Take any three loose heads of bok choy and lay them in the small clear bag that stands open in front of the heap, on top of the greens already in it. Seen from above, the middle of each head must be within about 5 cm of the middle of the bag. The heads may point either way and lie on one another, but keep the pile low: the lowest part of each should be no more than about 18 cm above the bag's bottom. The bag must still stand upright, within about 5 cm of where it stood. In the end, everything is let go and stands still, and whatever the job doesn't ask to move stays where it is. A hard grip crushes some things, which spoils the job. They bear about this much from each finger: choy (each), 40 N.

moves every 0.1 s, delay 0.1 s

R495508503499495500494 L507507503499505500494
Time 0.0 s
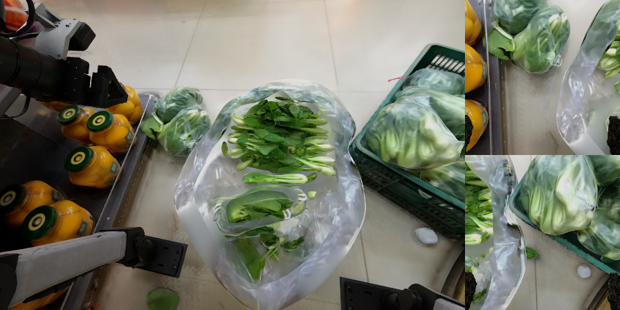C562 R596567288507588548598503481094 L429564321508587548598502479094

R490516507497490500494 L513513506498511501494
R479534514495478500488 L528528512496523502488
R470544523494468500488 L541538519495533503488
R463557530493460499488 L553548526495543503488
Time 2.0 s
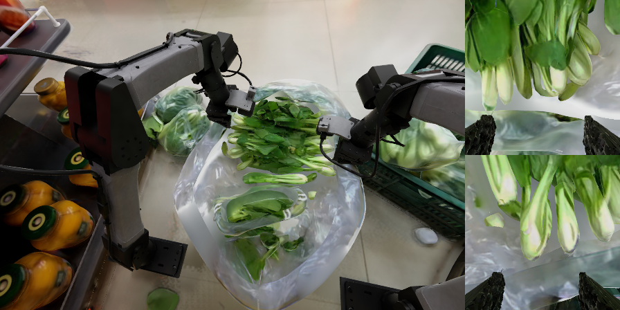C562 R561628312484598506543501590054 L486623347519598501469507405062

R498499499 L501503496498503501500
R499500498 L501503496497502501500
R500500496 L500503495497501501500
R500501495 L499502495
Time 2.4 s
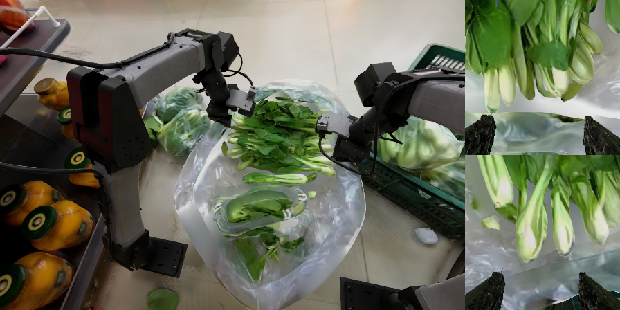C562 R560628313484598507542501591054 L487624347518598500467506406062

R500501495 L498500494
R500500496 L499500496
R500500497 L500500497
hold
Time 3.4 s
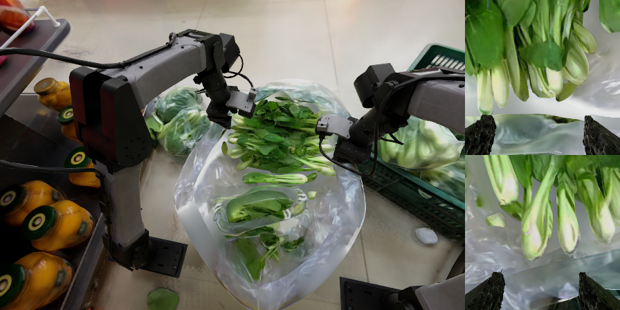C562 R560628311484599505542502591054 L487624345517599498466504406062

L500548499504498510500
L501555504505497509500
L502554511507497506500
L502548514507497503500
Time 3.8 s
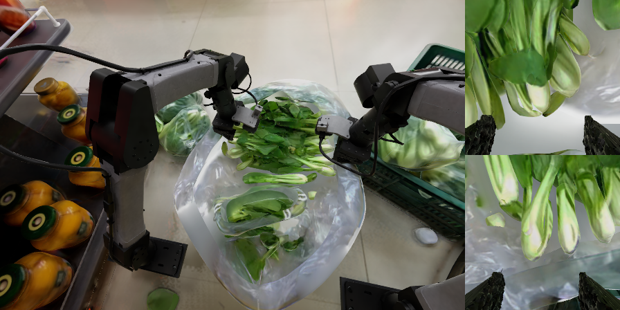C562 R560628311484599505542502591054 L488639341507600496465499406062

L502543515507497501500
L503531515507497500500
L502522512506497500500
L501514510505498500500
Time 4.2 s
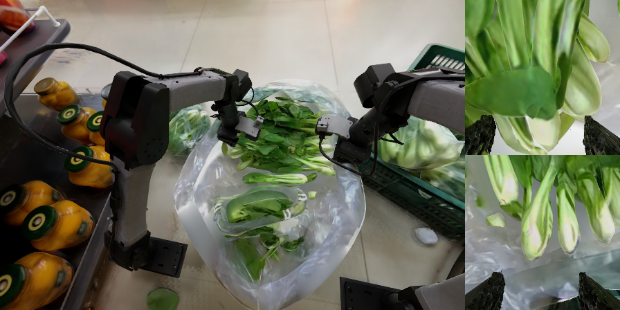C562 R560628311484599505542502591054 L488648343507600499466501406062

L499511507504498501500
L499509505504498501500
L498508504503498501500
L498508504503498501494
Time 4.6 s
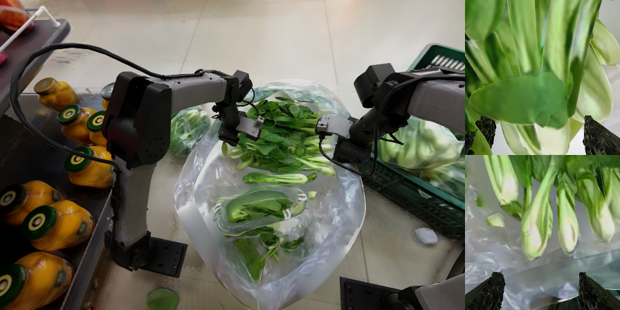C562 R560628311484599505542502591054 L488649343507600500466502406062

L498507505503498501494
L498506504503498501488
L499504503502499501488
L498503501501499501488
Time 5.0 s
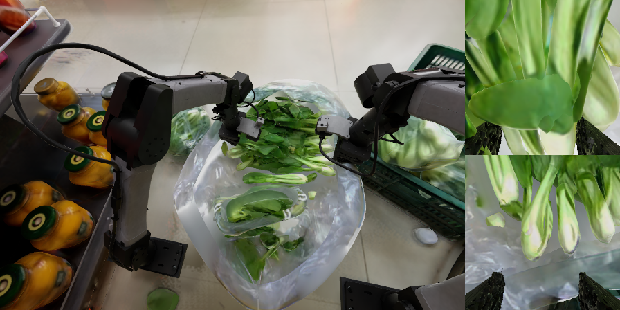C562 R560628311484599505542502591054 L489650345507600503467505406047

L497502499499499501488
L497502498499499501488
L497502497499500501488
L497502497499500501494
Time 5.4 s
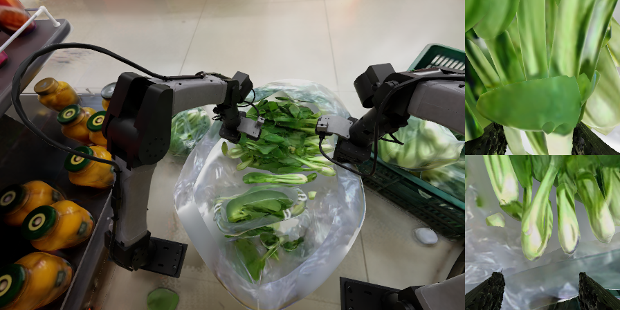C562 R560628311484599505542502591054 L489650345507600504467506406043

L498502497498500501494
L498501497498500501494
L498501497498500501504
L498501497
L498501497
L498501497
L498501497
L498501498
L498501498
L498490498
L498479498
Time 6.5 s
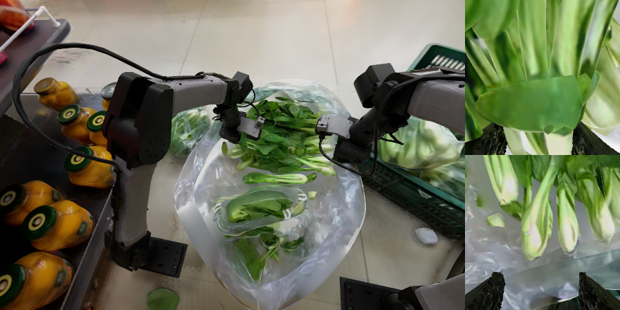C562 R560628311484599505542502591054 L488650345506600503467504406043

L498457493499499500500
L499436491500498499500
L502419479504492497500
L505404467507487495500
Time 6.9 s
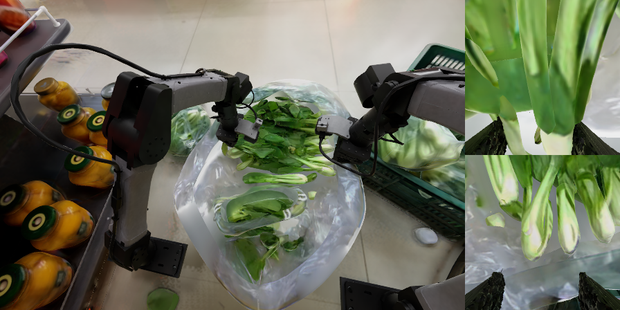C562 R560628311484599505542502591054 L485645339500600494470494405043

L506404448508482494500
L503416433506478495500
L502439423503473496500
L504453420503470496500
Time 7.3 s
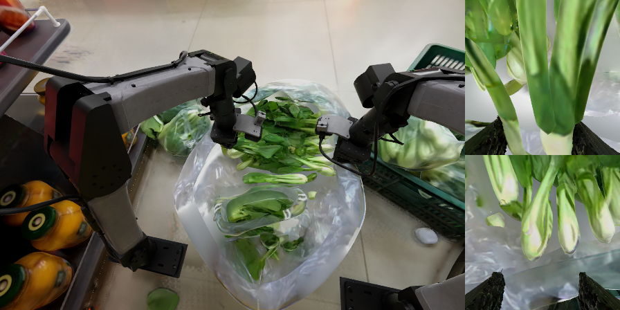C562 R560628311484599505542502591054 L485622319500600498486498401043

L509465419504467495500
L514472419505466494500
L517478425505465493500
L517481430505465492500
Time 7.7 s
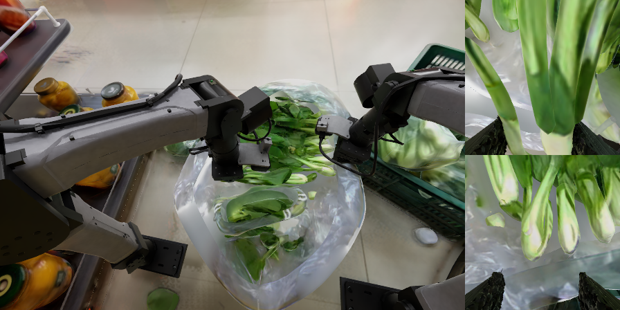C562 R560628311484599505542502591054 L487617290496600498510498401043

L515483449505469491500
L513484464504474491500
L510484485504481490500
L508485497504487490500
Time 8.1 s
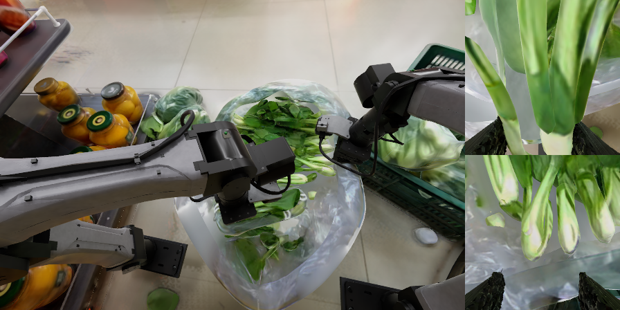C562 R560628311484599505542502591054 L489616274495600499532500405043

L507484502504493490500
L508483503504496489500
L508483503504498489500
L508483503504499489500
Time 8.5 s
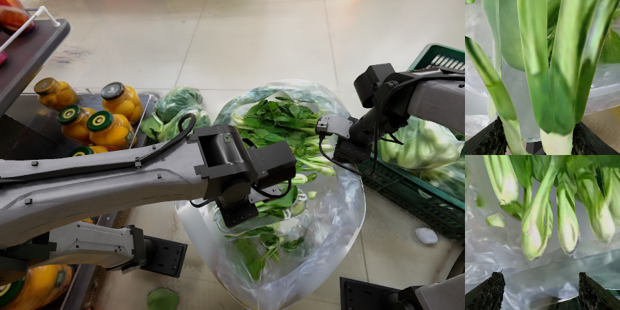C562 R560628311484599505542502591054 L489616274495600499538501408043

L509485503504500490500
L508490503503500492500
L508496503502500495500
L507499503502500497500
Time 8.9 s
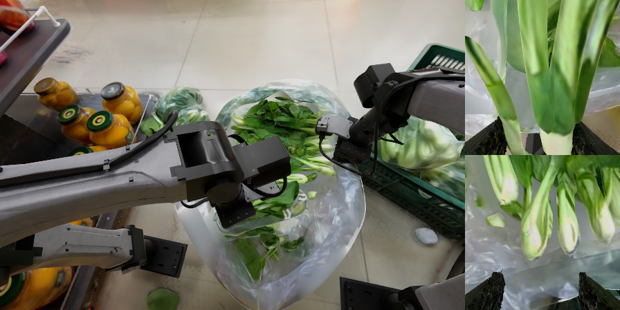C562 R560628311484599505542502591054 L489612274501600501539500408043

L506500502
L504500502
L503500500
hold
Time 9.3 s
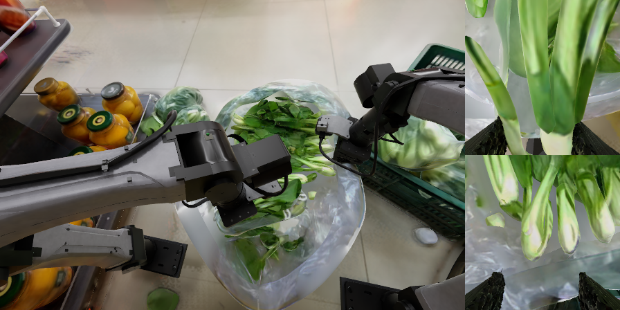C562 R560628311484599505542502591054 L491612275503600502539501408043

hold
hold
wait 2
R500508500500500498500 L500509500
R500515499499499496500 L499517500
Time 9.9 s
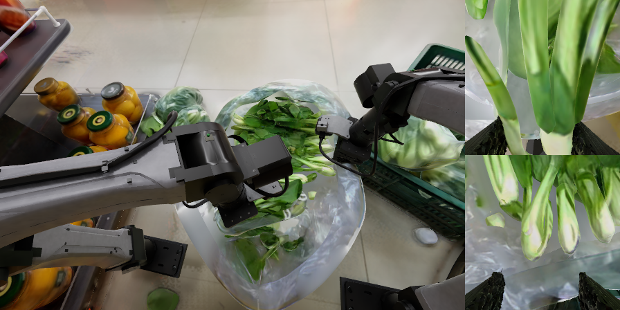C562 R560628311484599505542502591054 L491612275503600503539501408043

R500532498497499493500 L499535500499501501500
R500548496495500490500 L500548500
R502559495495501491500 L503553501
R503558497497502493500 L506555503
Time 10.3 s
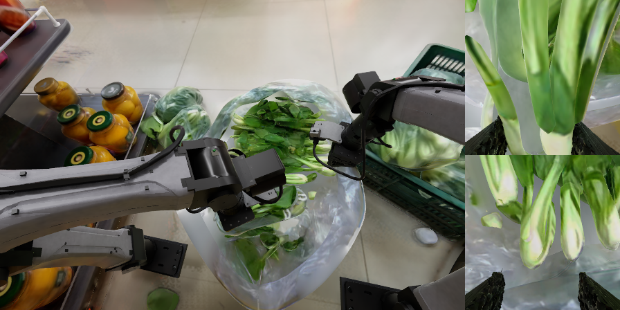C562 R559638310491600500539504592054 L488625274501600502539501408043

R504550502500502496500 L509545504
R503544505502502497500 L510536505501501497500
R501533504503502498500 L510526505501501497500
R501525502502502499500 L507521504
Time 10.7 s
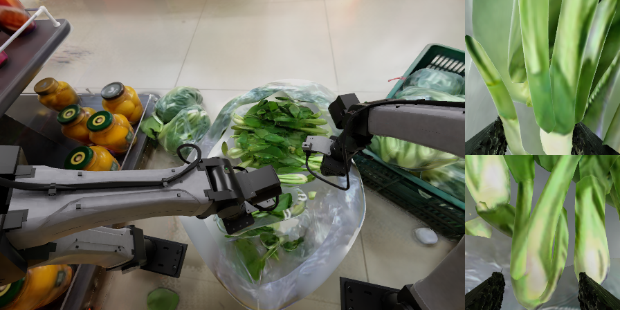C562 R559651310494600499539503592054 L489636274502600502539501408043

R501515501 L503517503
R502512500 L501515502
R503510497 L499512501
R503510495 L498511501
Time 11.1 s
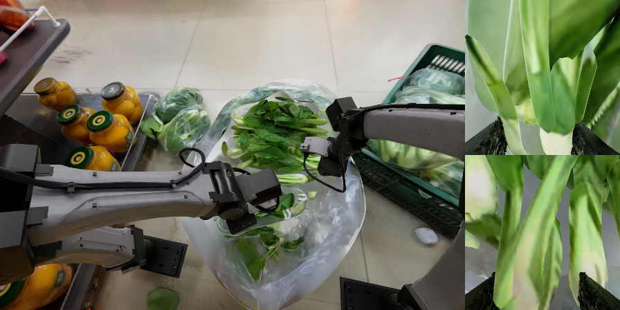C562 R559652312493600502539501592054 L491639274505600503539501408043

R503510495 L497508501499501502514
R503510495 L496506501499501503514
R503509494498502499494 L496495500499501503509
R502506496499501499494 L496485499498501503500
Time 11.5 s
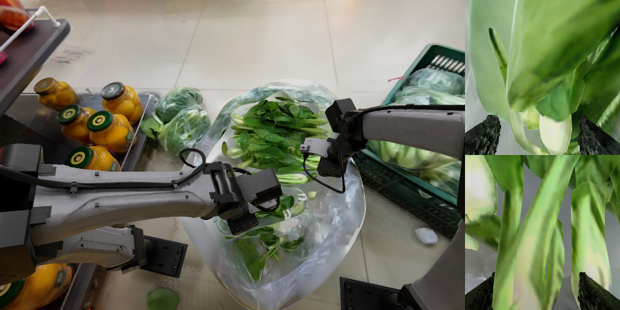C562 R559654311493600501540502592051 L491639275505600503539501408056

R502503498500501499488 L497462500
R501501500500500500488 L497440500
R501501500500500500488 L493426507499503501500
R501500500500500500488 L486424514499505503500
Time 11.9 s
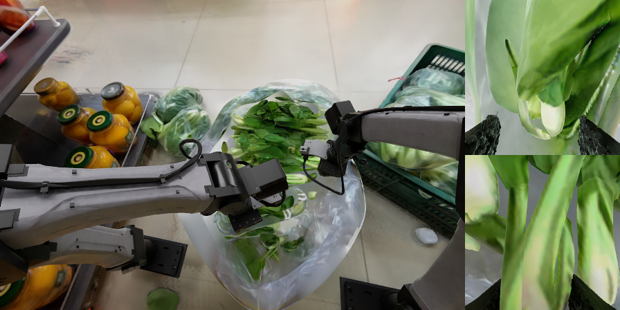C562 R559655310494600501541502591036 L495624277510599505538501408056

R501500499500500500488 L476447537499512506500
R501501499500500500488 L470468558500517507500
R500501499500500500494 L468495571500523506500
R500500499500500500494 L473513574500528505500
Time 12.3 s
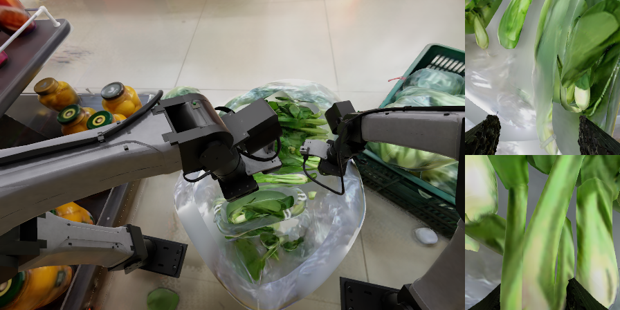C562 R559655311494600501541502591033 L491609295512599510533506406056

R505492498499500500494 L481532571500531503500
R511485498499500500504 L491541571501531498500
R513465497 L500545567502530494500
R516445497 L505547565502528492500
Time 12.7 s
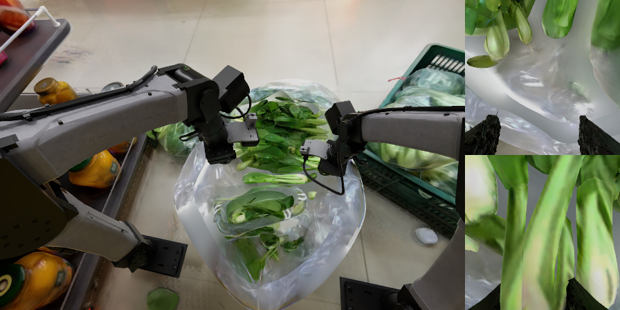C562 R560654310493600501541502591033 L481621317507600506512506401056

R515424497 L509537552503523491500
R508410501 L510527541503519491500
R498404498503495502500 L511513524502513492500
R493405490503494504500 L511505515501509493500
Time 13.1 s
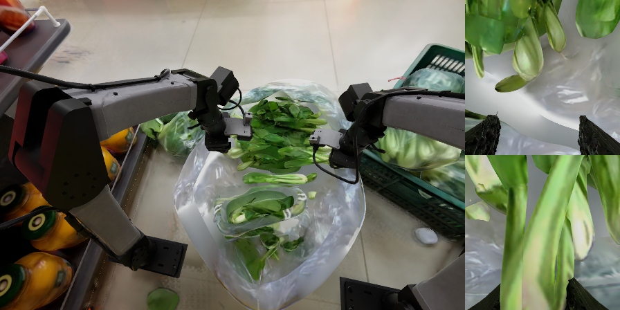C562 R563635313494600503541500591033 L481631330512599507496508400056

R480412473501488508500 L510503508499506495500
R466418463500483512500 L507503505498504496500
R448432453500478515500 L506504504497503496500
R432443448500475516500 L505505502497503497500
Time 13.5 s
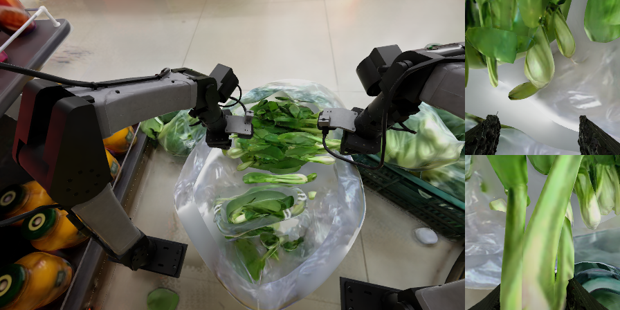C562 R555612306487599505528499596033 L483631331515599508492509401056

R424459444500475516500 L504505502497502497500
R424471442499477514500 L502502501
R431481445498481513500
R437485450497484512500
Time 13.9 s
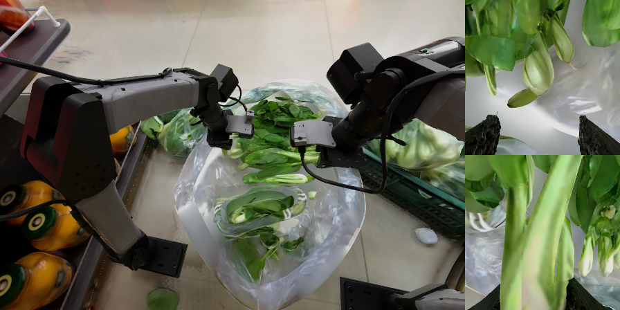C562 R534607293479598501504500600033 L483632332517598506491507401056

R452485463498490511500
R463484473500493510500
R477483485501497509500
R486482492502499508500
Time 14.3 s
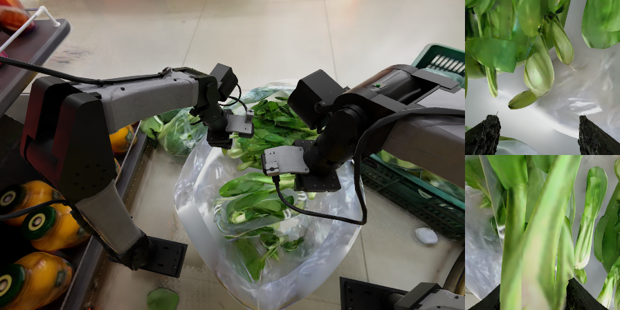C562 R523608284476597495494504600033 L484632332517598505491507401056

R490482495502500508500
R491482496502500508500
R491482496502500508500
R491482496502499508500
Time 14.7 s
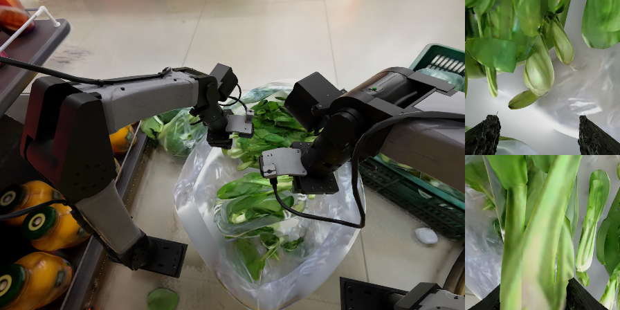C562 R522607283475597494494504600033 L484632332517598505491507401056

R492484497502499507500
R494489498502499505500
R496494500
R497497501
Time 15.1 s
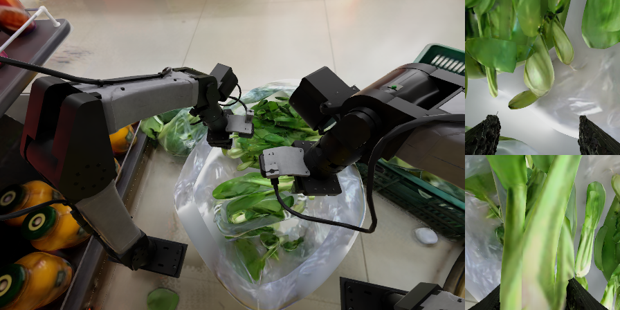C562 R521604282470595496494503600033 L484632332517598505491507401056

R498498502
R499498502
R499498502
R499498502
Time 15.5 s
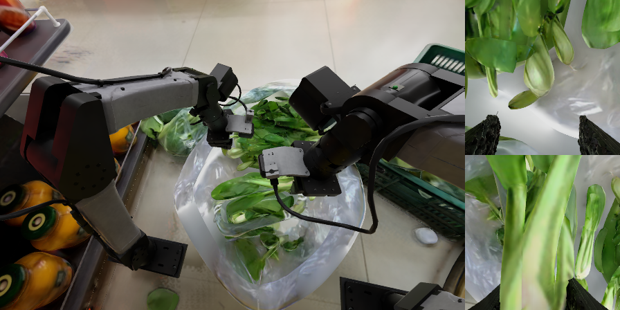C562 R520604282470595496493502600033 L484632332517598505491507401056

R499498502
R500499502
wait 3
R501510501 L500508501501498502500
R501520501500501499500 L500515502501497504500
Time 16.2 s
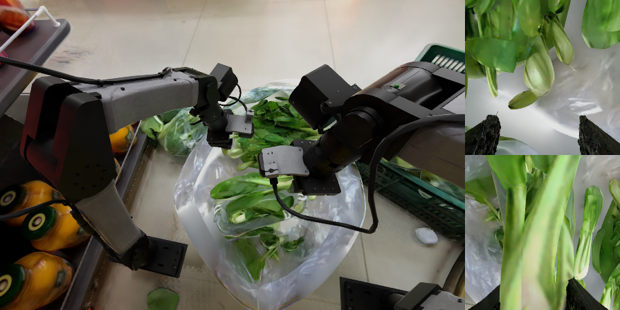C562 R520603283469595497493501600033 L484632332517598505491507401056

R502541500 L500531503501495507500
R503560497497501497500 L501544503501494509500
R503565498498501498500 L501550503502494508500
R500563502 L503550501502496506500
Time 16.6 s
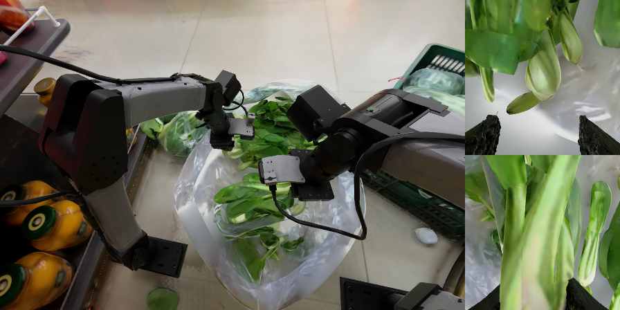C562 R521616281470595495494503600033 L483642334511599506496506400056

R499555504 L502545501502498504500
R499547504 L503541502502499502500
R499536503 L502531500
R501529500 L501522498
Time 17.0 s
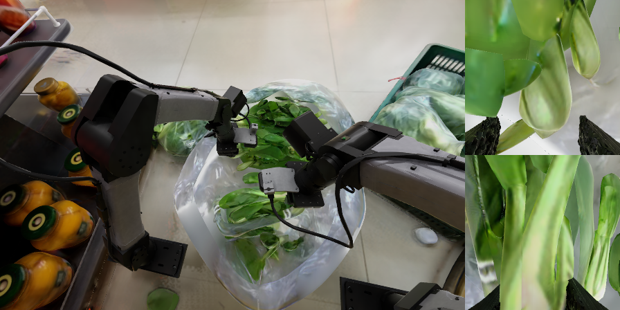C562 R520628283469595498494500600033 L484655335509599506497507400056

R503526497498500498500 L500513496
R504525494497500497500 L500509495
R505523493496500497500 L498508493
R506521492495500496500 L497508493
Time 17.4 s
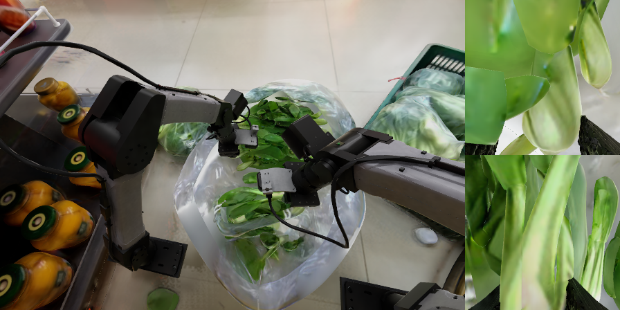C562 R519630284467595500494498600033 L485656336510599508497508400056

R506518491495500496514 L497508493500500503494
R507516491495500496514 L497508492500500503494
R507505491495500496509 L498507493500500502488
R507495491495500496500 L499505496500500502488
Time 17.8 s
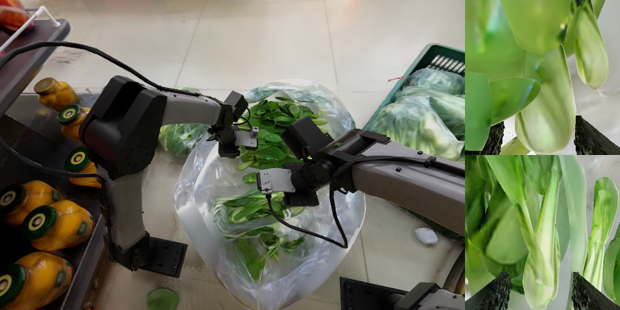C562 R519630285467595500494498600046 L484657335508599508497508400046

R509473492495502496500 L499502499500500501488
R511453491495503497500 L500501500500500500488
R529442488495514496500 L500500500500500500488
R548442484493524496500 L500500500500500500488
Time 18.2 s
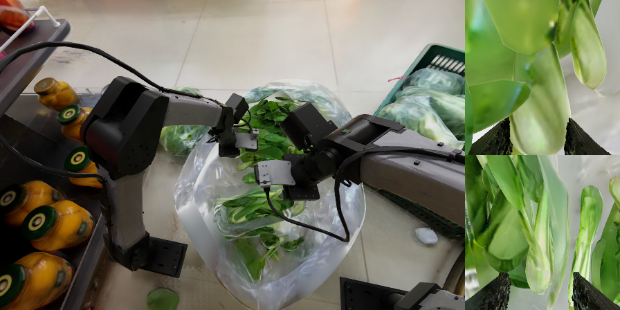C562 R517616287465593504496494600046 L484658334507599508497508400035

R573456481490539495500 L500500500500500500494
R586469482489549494500 L500500500500500500494
R587480482488551494500 L500490500500500500494
R583486482488550494500 L500479500500500500504
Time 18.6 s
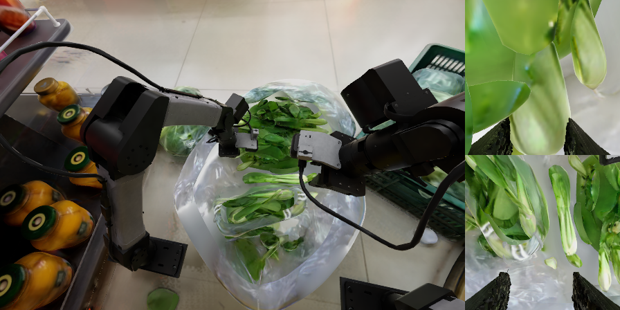C562 R539598287466592519538495592046 L484658334507599508497508400035

R565495482488540495500 L500457497
R550499484489531495500 L500435495499499500500
R530502487491518496500 L499413482498497500500
R518504489493510496500 L499401470497496499500
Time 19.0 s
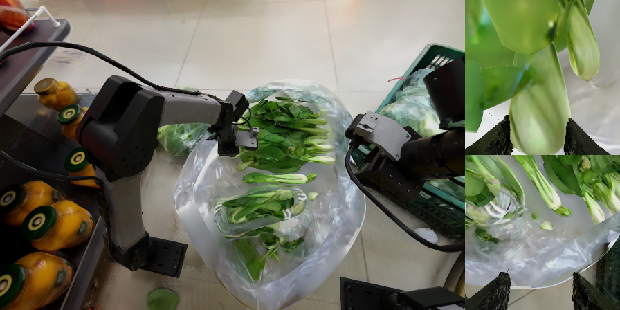C562 R554595285474593524568500574046 L484649334506600507498507400035

R512505490494506496500 L497402451495494499500
R510505491495504495500 L493410438492492499500
R510505491495503495500 L493423424489490500500
R510505492495503495500 L496432416487488499500
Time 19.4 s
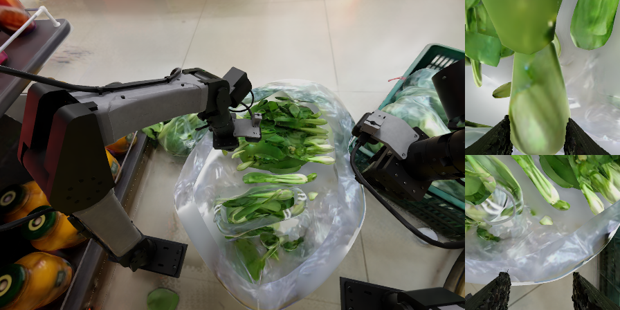C562 R555595284475594523570501572046 L485624321507600507503507400035

R508504493496502496500 L501449407486487499500
R506503496497502497500 L504463402486485498500
R504502498 L504478404486484499500
R502501500 L504485410487483499500
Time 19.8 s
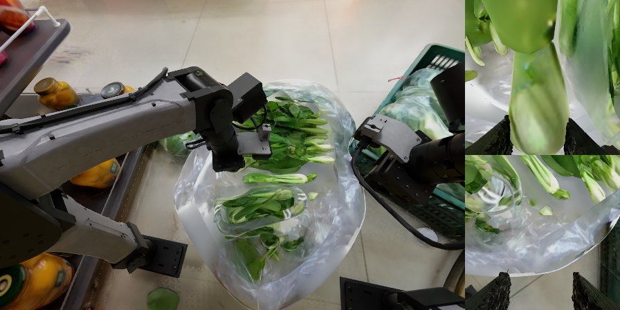C562 R557596282479596521571501570046 L491613291507600499512498401035

R501501500 L502488432489484498500
L499488449491486498500
L496487471494489498500
L495487483495492498500
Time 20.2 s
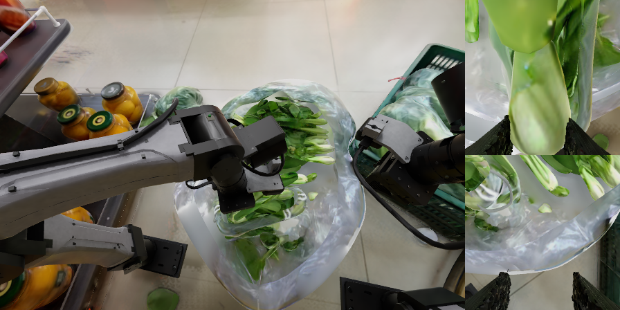C562 R558596282479596521571500570046 L492613278507600494522493403035

L494487489496495498500
L494487490497498497500
L493487490497499497500
L493487490497500497500
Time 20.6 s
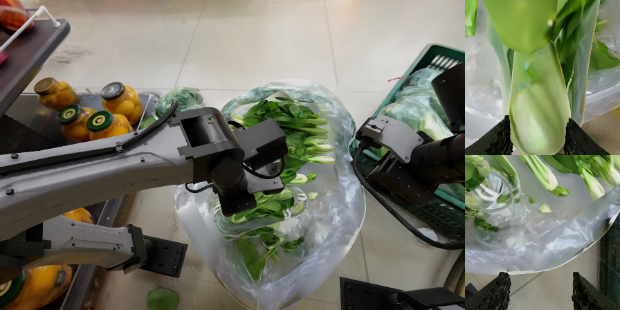C562 R558596282479596521571500570046 L492613277508600494526492404035

L494488491497500498500
L495493493
L497498496
hold
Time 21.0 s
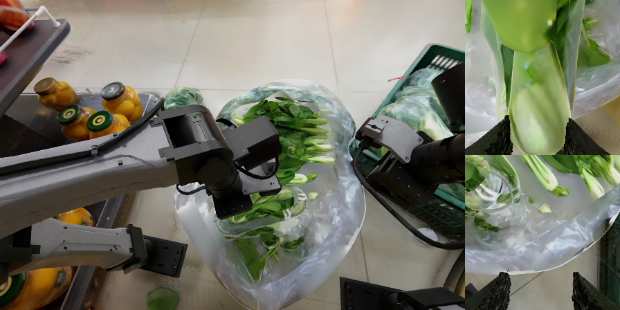C562 R558596282479596521571500570046 L491610275510599491526489404035

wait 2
L502500501
L502500501
L502500502
L501500502
L501500502
L501500502
L501500502
L502510502
L502520503501501499500
L502537503
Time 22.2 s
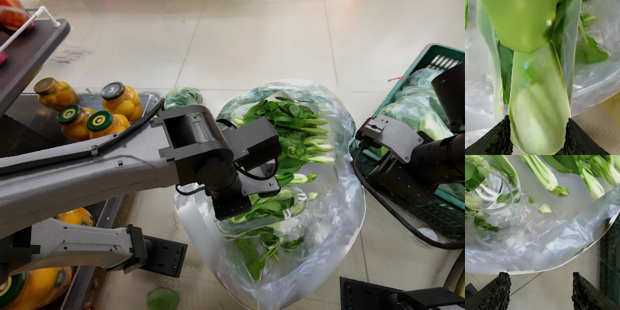C562 R558596282479596521571500570046 L490611274508599490526488404035

L503549503
L507546505502501497500
L510539507503501496500
L512529508503501496500
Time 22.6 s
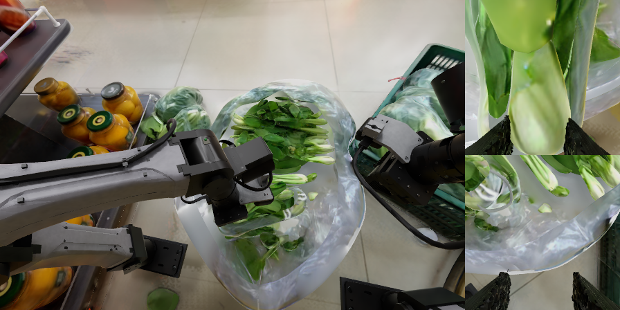C562 R558596282479596521571500570046 L488624273507599489526488404035

L510524507503501497500
L508519506502501498500
L505518505
L503515504
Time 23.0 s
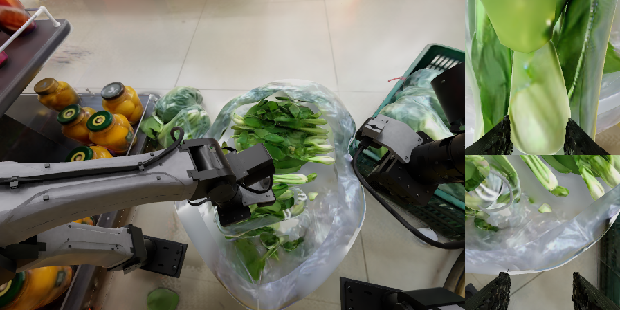C562 R558596282479596521571501570046 L490628274510599491526488404035

L502514503
L501511503501501500514
L500509503501501501514
L500500502501501501509
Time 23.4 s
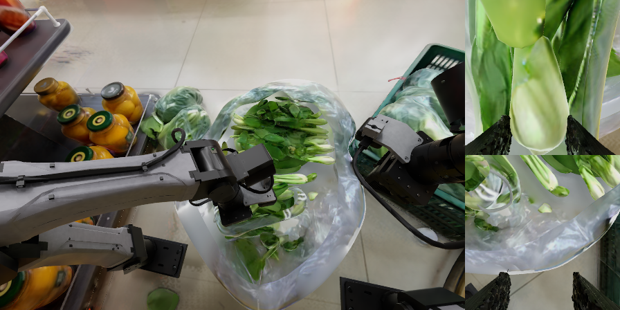C562 R558596282479596521571501570046 L491628274511599491526488404047

L499491502
L498471504
L496452505
L481443512503501499500
